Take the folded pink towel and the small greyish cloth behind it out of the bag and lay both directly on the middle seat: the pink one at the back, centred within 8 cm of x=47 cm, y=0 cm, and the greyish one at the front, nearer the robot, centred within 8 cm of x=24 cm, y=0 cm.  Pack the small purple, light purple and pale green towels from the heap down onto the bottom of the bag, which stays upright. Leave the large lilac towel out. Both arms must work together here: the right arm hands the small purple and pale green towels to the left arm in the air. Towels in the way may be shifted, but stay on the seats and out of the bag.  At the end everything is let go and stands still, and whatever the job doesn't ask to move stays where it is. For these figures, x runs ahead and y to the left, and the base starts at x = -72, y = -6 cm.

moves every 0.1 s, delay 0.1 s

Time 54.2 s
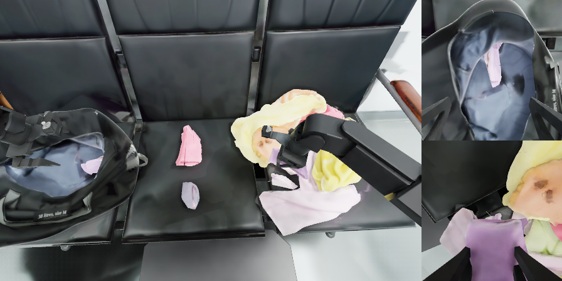C559 R552632310481598504541504591041e616575254 L393614312526595516506515401098e369538240

R481469502506494521490e514485498 L542483501499503484500
R480471505508493522490 L549486504499502482500
R476475504506493525490 L564490507500503479500
R475476505506493527490 L570494504500504477500e510518515
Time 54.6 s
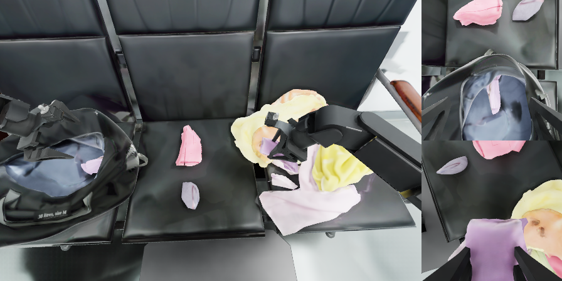C559 R539618311449585509528508596041e619572253 L410607313548586514508512401098e370540241

R476479506505495526490 L572495502499504476500e511520516
R474481507505495526490 L571499497497505478500
R469479505505493528490 L574498500497505476500
R471482506504494527490 L575498498497505475500
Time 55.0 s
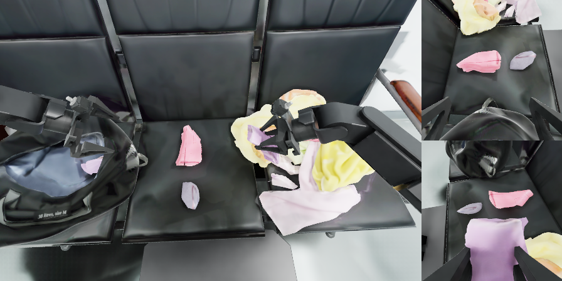C559 R527606312418556507512506599041e616575254 L438604316575565512507509401098e375549248

R473482508504495527490 L572500498496503475500
R472480508504495528490 L569503496495503475500
R478486508502497521490 L568505495495503476500
R485490507501498515490 L567504498495502477500
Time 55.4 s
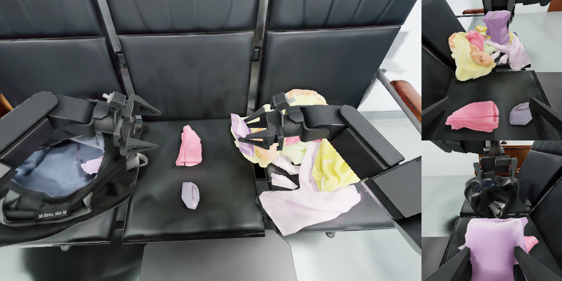C559 R514597313402521499499501600041e606583256 L468601317594534505503505400098e386563255

R496497504500500507490 L552504497496502482500
R502500505499502503490 L537506497496501487500
R504501502 L515506497497499494500
R504502502e505497500 L503508497
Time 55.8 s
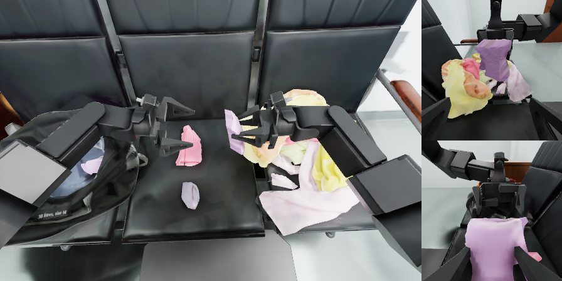C559 R511595314401511497497500600041e600587257 L488600318599511501501502400098e398574261

R503501502e505497500 L497507496
R503504499 L497506496
R504502501 L497506496
R504501502 L497505497
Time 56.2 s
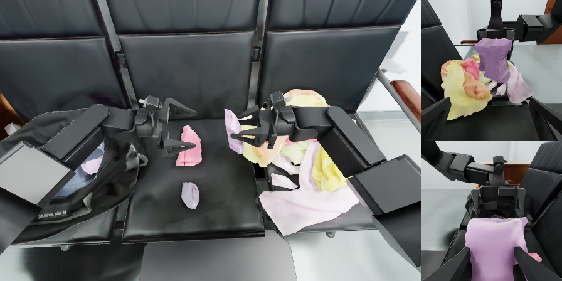C559 R510595314401510498498500600041e600587257 L488601317599510501501501400098e399576260

R503501501 L497502499
R503501501 L497501500
R502501501
hold
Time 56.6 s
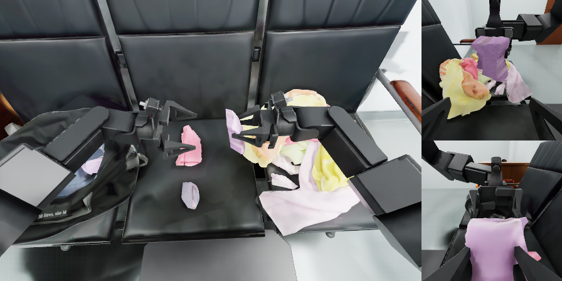C559 R511595314401510498498500600041e601586257 L488602316599510501501500400098e399576260

hold
hold
L513501501
L526501503
L543500501
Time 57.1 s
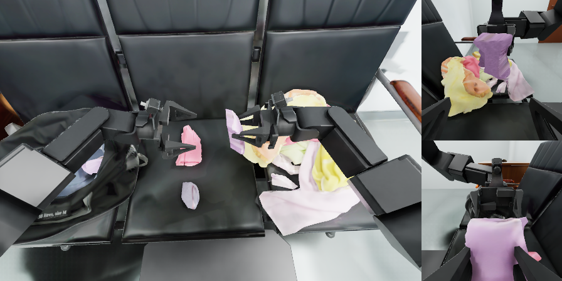C559 R511595314401510498498500600041e601586257 L489603318599513503503501400098e400577260

L555498501499502497500
L554500499499503497500
L547501500
L538500501
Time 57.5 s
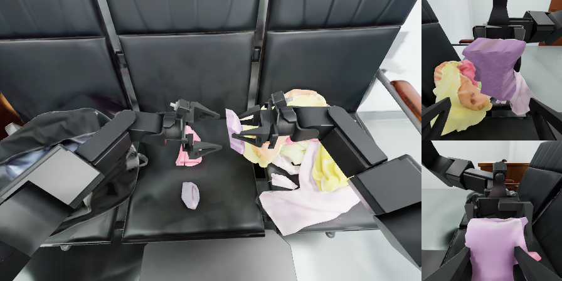C559 R511595314401510498498500600041e601586257 L506604318599510503503499400098e410582264

L534499501
L522497501501501500460
L512496501501501500460
L504495503501501500460
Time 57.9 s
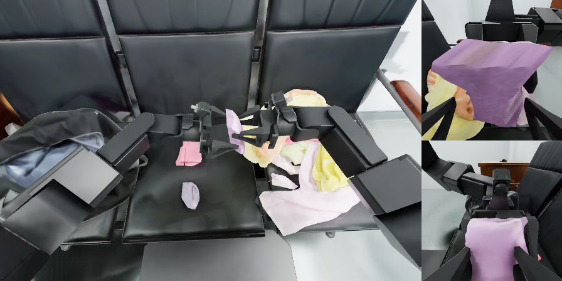C559 R511596315401511499499500600041e601586257 L516606317599511502502499400075e417585265

R500499496 L503494504501500499460
R498499494 L502494508502499500460
R498499493 L501493508502499499460
R498499493 L501493508502499499460
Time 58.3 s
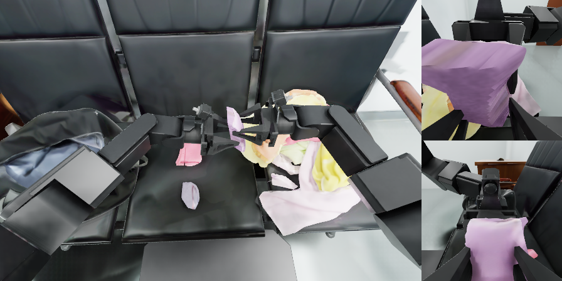C559 R512596317401511501501501600041e601586258 L517606316599511500500498400047e417585266

R498499493 L501494508502499500460
R498499493 L501494508
R498500493 L501493508
R498500493 L501493508
R498499494 L501493508
R498499494 L501493508
R498499493 L501493508
R498500493 L501493508
R498499493 L501493508
R498499494500498500531 L501493508
R498499494500498500531 L501493508
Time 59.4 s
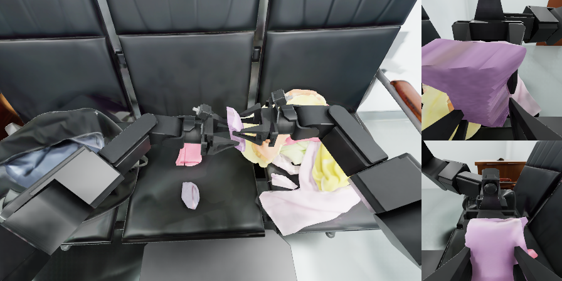C559 R512596317401511500501501600042e601586258 L517606316599511500500498400047e417585266

R498499493500498501528 L501493508
R499499497500500501509 L501493505
L502496502
L502499500
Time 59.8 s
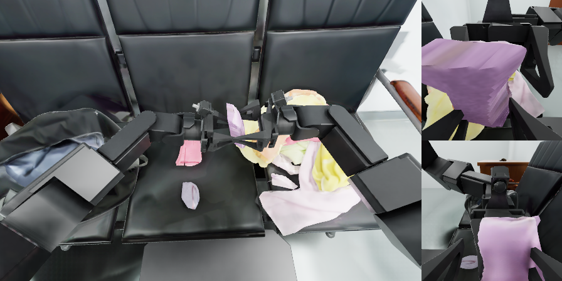C559 R511596315401511498498500600070e601586258 L517605318599511501501500400047e417585267

L502499500
R513499500 L487499500
R527498499 L474499500
R544500503496505496465 L444501502500498504490
R552503506493510493465e542473486 L417504504499496509490
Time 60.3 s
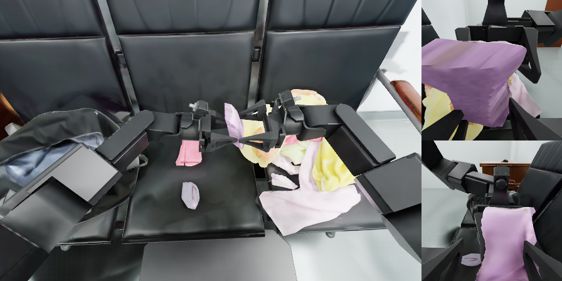C559 R517594315401510498498501600064e605583256 L513604317600509500500499400047e414583266

R544514502489514486478e543471481 L413504502499494516490
R531519497484516483500 L427504497499494521490
R520518492484515484500 L435500490499496524490
R519515493484516485500 L432500490498495528490
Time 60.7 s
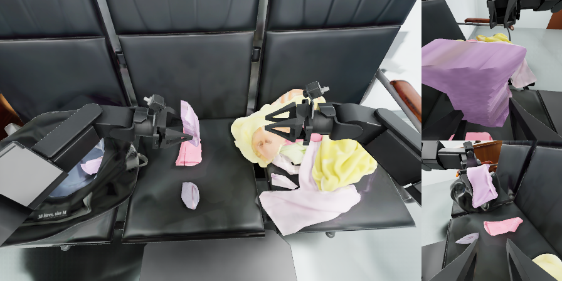C559 R534597320407530519524516596035e620573250 L482605319594532508509497400047e394572259

R521514495484517484500 L427502490497494531490
R520513495484516484500 L429500490497495531490
R519512494484516485500 L431498491498496531490
R519511496484517485500 L431499491497495531490
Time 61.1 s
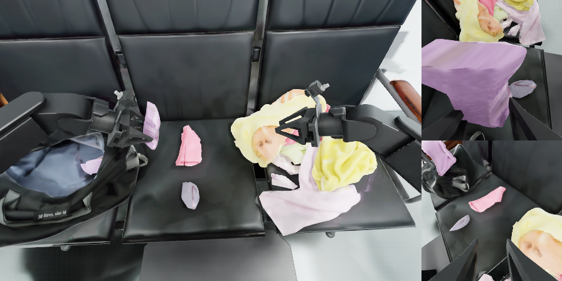C559 R545603321425558532555528579035e626568244 L454607318571569514521498402047e379555252

R520511496484517485500 L430499491497494531490e480466484
R519510498485517485500 L430499490496494530490e484470485
R519510500485518485500 L432498491496493529490
R518509502485518485500 L429496494497493530490
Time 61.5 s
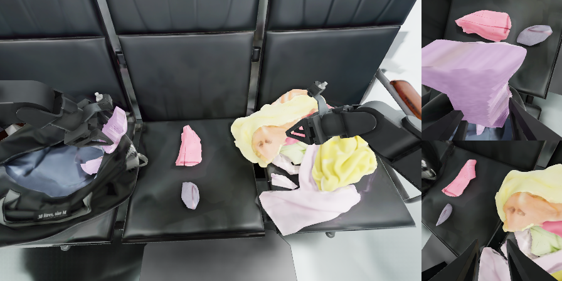C559 R556610320452582532581528551035e627567244 L426607316533594513531503405047e372543248

R515506506487517485500 L431501492497494528490
R510506508488516487500 L432506492497494527490
R507511506487515489500 L433513493496494524490
R509516507488514489500 L433517495496494521490
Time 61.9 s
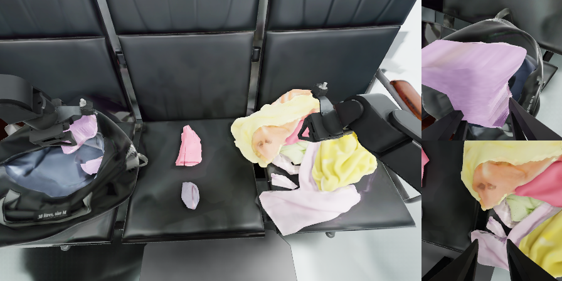C559 R566614320478595523596516525035e625567248 L403607315498599512534512407047e370537245

R510528508489513490500e488497529 L432526494496494517490
R509538507490512491500e487497528 L435532494497494514490
R507554505493507493500 L439542494496495510490
R501565505497503497500 L445551493496496506490
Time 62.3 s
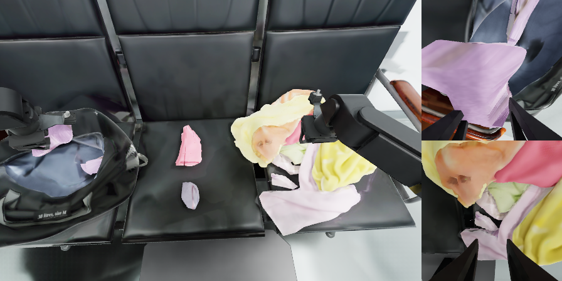C559 R572625322498599511600502504035e621568258 L374616316470595510536521409047e370537247

R497560498496502499500 L453560494496497503490
R498553491495502499500 L453562493496498501490
R498530494497501500500 L452561492496496501490
R496514496 L450555496497496502490
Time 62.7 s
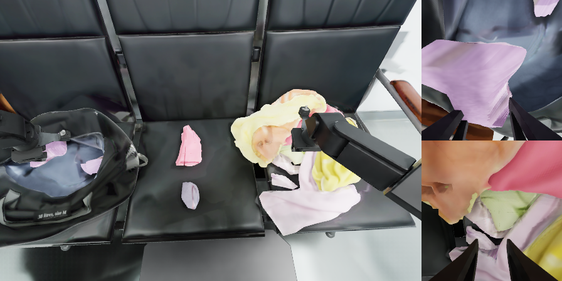C559 R573643324501600510600499502035e615573259 L356639316468594509535521409047e376545255

R495506497 L461543495497496502490
R494505497e498499505 L470534491496495502490
R494505497e499500505 L475515491497497503490
R498503499 L482506490497496504490e510510509
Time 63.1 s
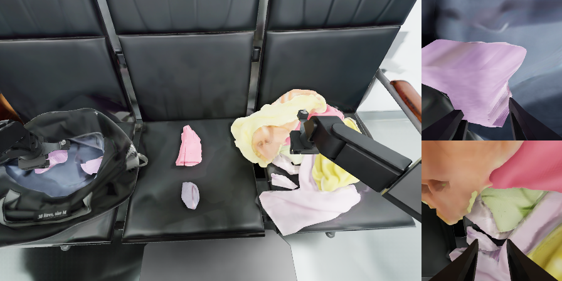C559 R572645322499600508600501501035e615574259 L346655317469595508537519409047e390554271

R500500503 L488508493499499503490e519513515
R499501503 L490508498
R499501503 L489508490495498504490
R499500504 L494508498
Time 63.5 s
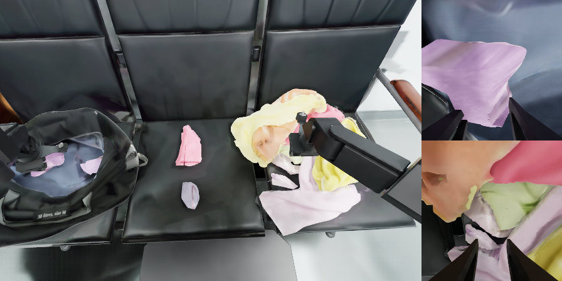C559 R572646321500600506600500501035e614574259 L342657316467594506539519410047e397557278

R499499505 L494510499e495512497
R501499507e507500509 L494514495e495513495
R504499507e508498510 L494511497
R507499507 L494511497
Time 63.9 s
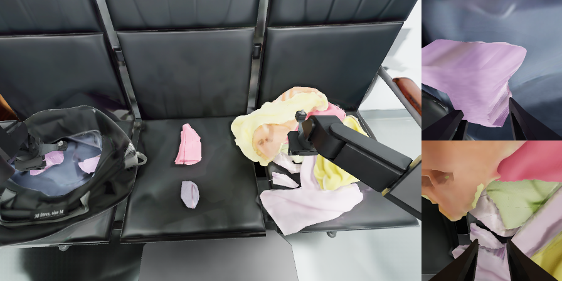C559 R569643319498600506600502499035e613573258 L341655319466594506537519409047e396556280

R504502504 L492511496
R503502503 L492511497
R503502503 L492509497
R503502502 L489504497
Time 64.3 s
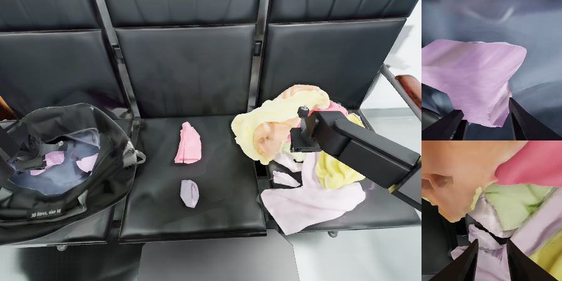C559 R573642331499600507600501501035e618572270 L345657327467594505538518409047e399558289

R500504500 L488504497e498508500
R500502500e505499507 L488504497e498508500
Re506497508 L490507496
R503500502 L494509495
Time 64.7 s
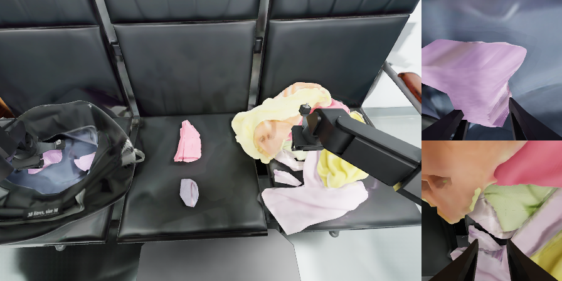C560 R574641321499600507600501500035e620572261 L344658319467594506536518409047e400559280

L494506496
L494504495
L494503494
L496503494
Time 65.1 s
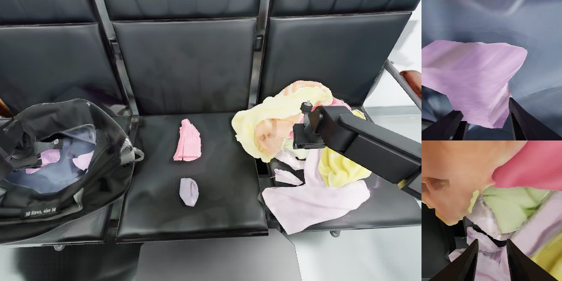C560 R575639325500600508600500501035e622569265 L343656322467594506537519409047e400558283

L497503494
L498503495e496502496
L500504497e496502496
L500503499
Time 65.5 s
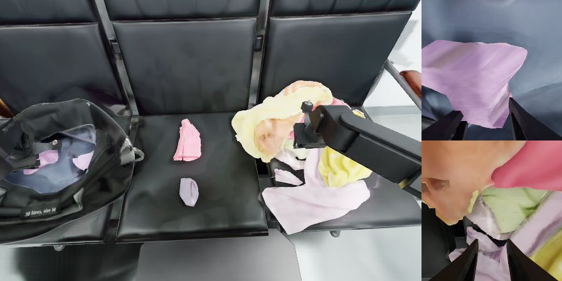C560 R575638325500600508600500500035e622569266 L342656321465594505537519409047e400558283

L500503499
L498502497
L499502497
L499502498
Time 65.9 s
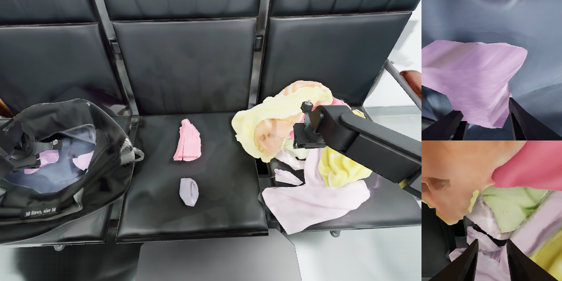C560 R575638325500600508600500500035e622569266 L343656321466594506537519409047e400558283

L499502498
L499503499
L499502498
L499503498
L500503499
L501503499e497501497
L502503500e497501497
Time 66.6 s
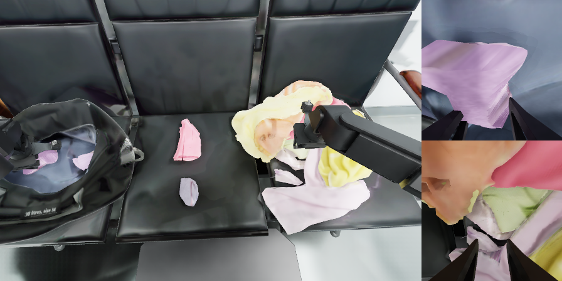C560 R575638325500600508600500500035e622569266 L342656321465594506537519409047e400558283

L502503501
L501502501
L501502501
hold
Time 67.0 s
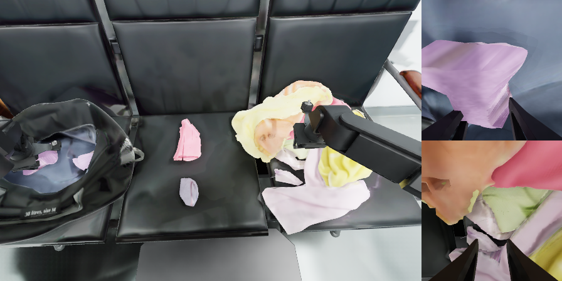C560 R575638325500600508600500500035e622569266 L342656320466594505537519409047e400558283

hold
L501502501
R502505503500504500500 L501502501
R505509506500509500500 L501502501
R503517507500508500500 L501502502
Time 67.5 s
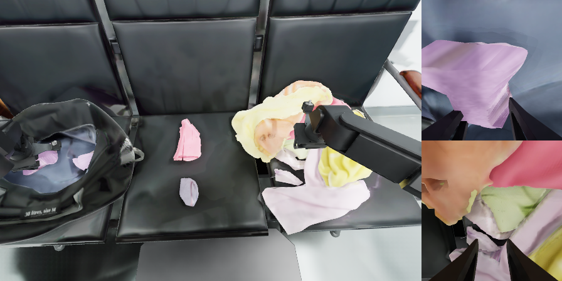C560 R576638325501600508600500497035e622569266 L342656320466594505537519409047e400558283

R501524506500506500500 L502502502
R494529501499503501500 L502502502
R492529498498501502500 L501501501
R499524493497501502540
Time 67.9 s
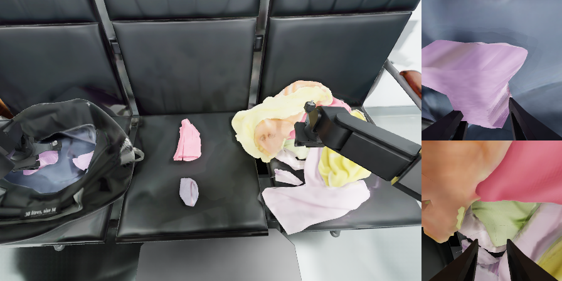C560 R579642329503599511600498491035e620570267 L342656320466594505537519409047e400558283

R505516492497502501540
R509510494499501501539 L501501502
R511509494499501501520
R516510491498502500509
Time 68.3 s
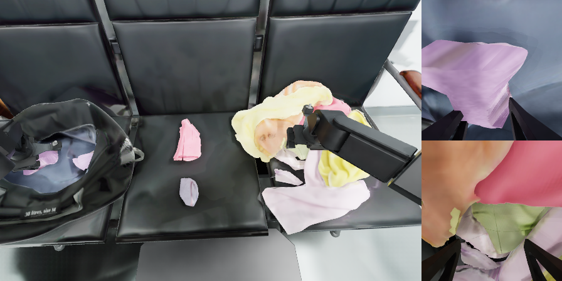C560 R579646328500600510600501492082e619572266 L342656320466594505537519409047e400558283

R519510492
R516516492
R513522492498503499500
R510527491498503499500
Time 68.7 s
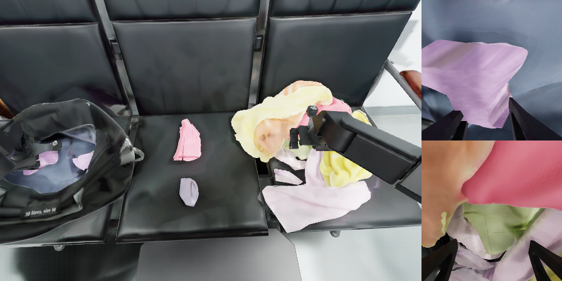C560 R582647328499599510600501493086e621571264 L342656320466594505537519409047e400558283

R509532491497503499500
R507528489496503499460 L500502500500500500526
R505522487496503499460 L500502500500500500526
R500519487496501499460 L500502500500500500524
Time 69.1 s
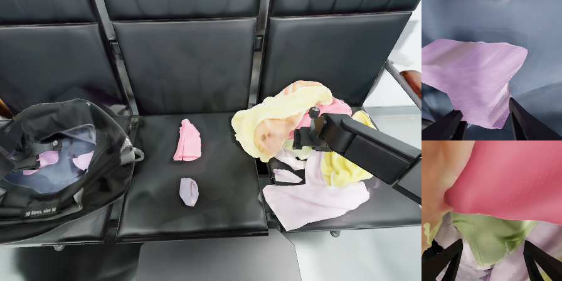C560 R586650330501599512600500491064e620572264 L343657321466594506537519409057e400558283

R496517487496500500460 L496500498500500500505
R495515489497500501463 L494499497
R495514490497500501468 L493499497
R495512491498500500468 L494499497
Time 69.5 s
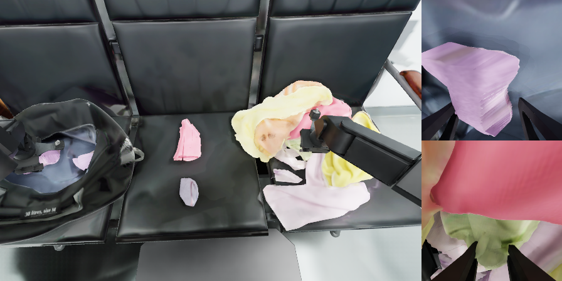C560 R586652328501599510600500490033e620572264 L344657321467594506536519409071e400558283

R496509493498500500468 L496500498
R495509493 L496500498
R496509494 L497500498
R496509494 L497500499
R497508494 L497500499
R496508494 L497501498
R497508495 L497501498
R497507495 L498501499
R497507495 L498501500
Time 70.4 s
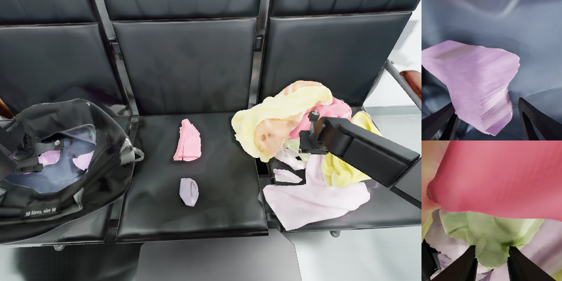C560 R586653328501600510599500490033e620573264 L344657321467594506537519409071e400558283

R497507495 L499501500
R497507495
R497506495
R497506495 L501501501
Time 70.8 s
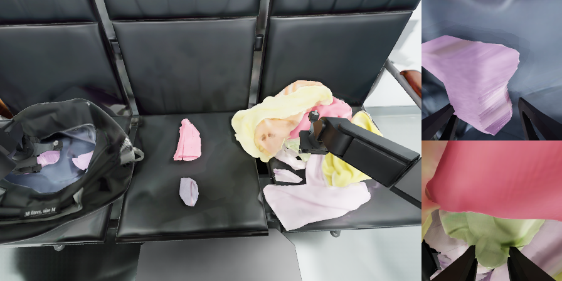C560 R586653328501600509599500490032e620573264 L343657321467594506537518409071e400558283

R497506495 L501501501
R497506495 L501501502
R497506495 L501501502
R497506495
R497506495
R492498489 L504493501
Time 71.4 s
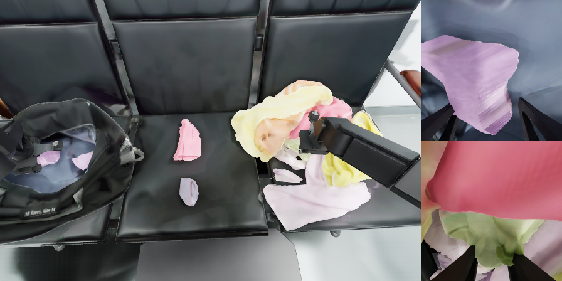C560 R586653328501600509599500490032e620573263 L343657320467594505537518409071e398558281

R491498489 L505488501
R488493486 L510479502502504498500
R490475488 L528465499501504497529
R486460490 L541449504502505497529
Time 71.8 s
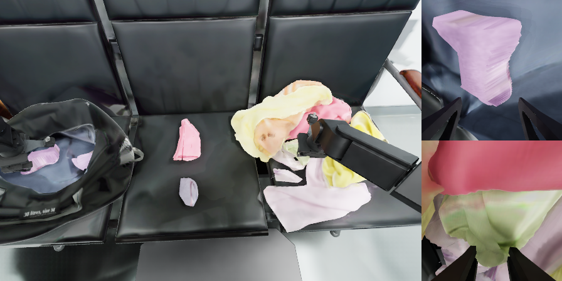C560 R583652324502600507599499488032e620574262 L341649319464593503540518410071e387554271

R492440498504498500490 L550441506503506498517
R494427503504498500490 L554440504503506499500
R489422511508495502490 L557446501502507499500
R487426513510493504490 L559452499502506498500
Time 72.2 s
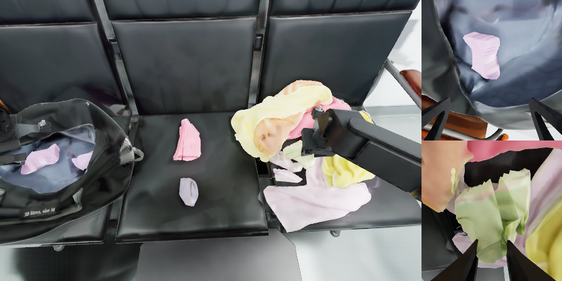C560 R578632318501600503599500489032e625567262 L358624318465594503541518410098e375547251

R482444505511489507490 L557457498503507497500
R481453506514488508490e515477497 L555460497503509496500
R478464505516486511490e514484491 L555468496504512493500
R476470506518482512490 L555474498506514491500
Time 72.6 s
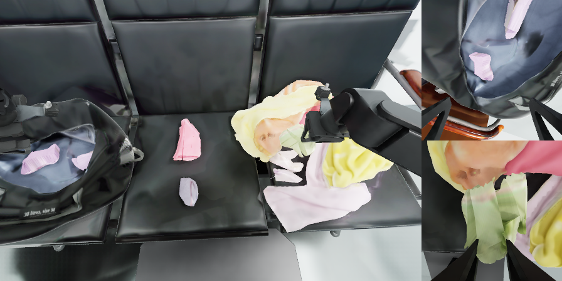C560 R569614319488598516599511504032e630560261 L379606318472596508535518408098e372543245

R473479502517482514490 L554480498507516488500
R474487498517481514490 L552485498508518487500
R475488498517481514490 L553491497508519485500e498500494
R477487501518482514490 L553495498509521484500e500506495
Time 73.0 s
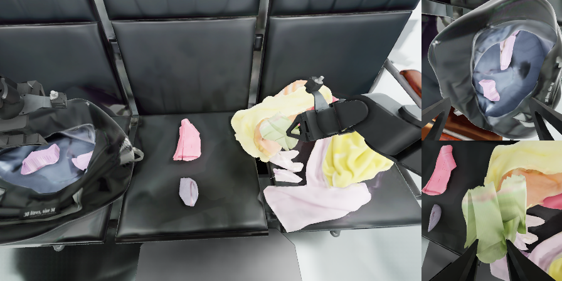C560 R555608320460586531589527538032e633560256 L400597319493597524518525405098e371540242

R478488502517483514490 L553497497509522482500
R479491502516483514490 L555499498509522480500
R480492504516483513490 L560500500510523479500
R479493506516483513490 L567501500510524477500
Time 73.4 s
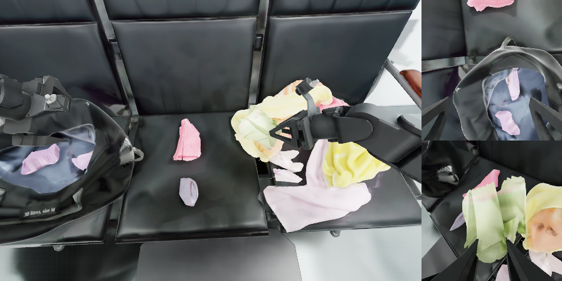C560 R541602318431564534565532569032e633561253 L418593320524590535496537407098e371544240

R476494506516483514490e488517506 L566500499509523477500
R470493506516483515490e482522512 L563498498509522477500e511525508
R470492508516483515490 L563497498510523478500e508515511
R473492508517482514490 L559502493509524482500
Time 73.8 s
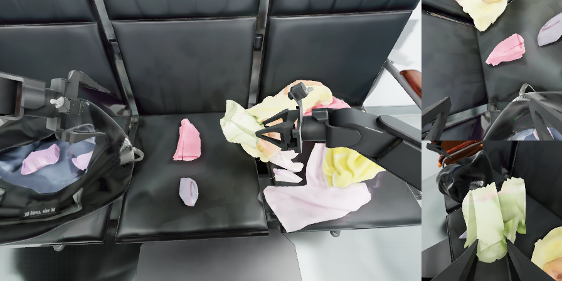C560 R529599316411540523535525591032e629567255 L440590322561571535482556419098e376556243

R472489512517483515490 L561497497509524479500
R470486513517483515490 L564495499510524478500
R476489512513487512490 L561498499508523479500
R483489513510492509490 L557500501508522480500
